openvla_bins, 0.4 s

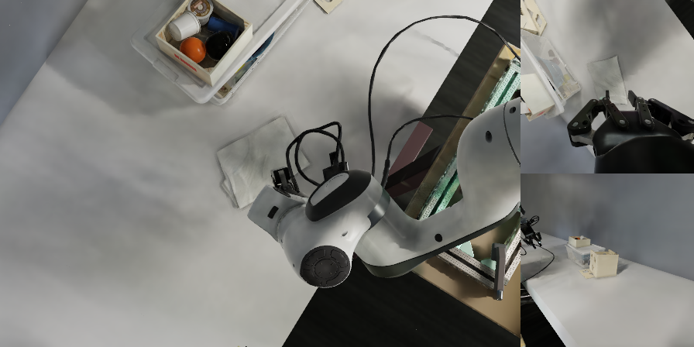R 38 31 1116, -16 -29 94, 24 92 32, 48. Camera 1221, 0 -12 -99

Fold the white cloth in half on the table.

123 131 148 146 123 107 121
